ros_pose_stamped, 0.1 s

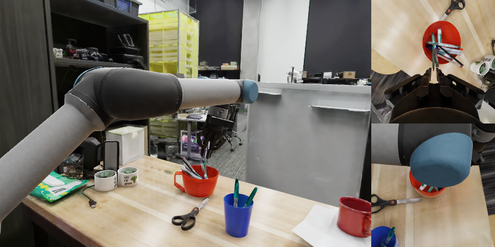R 792 35 125, -18 17 -97, -68 69 25, 15. Camera -40 -407 426, 82 54 -19, 55 -84 2
pose: {position: {x: 0.7921, y: 0.0349, z: 0.1249}, orientation: {x: 0.378, y: -0.918, z: -0.113, w: 0.051}}
gripper: {position: 0.0151}

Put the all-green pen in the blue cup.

pose: {position: {x: 0.7856, y: 0.0297, z: 0.1168}, orientation: {x: 0.378, y: -0.918, z: -0.110, w: 0.047}}
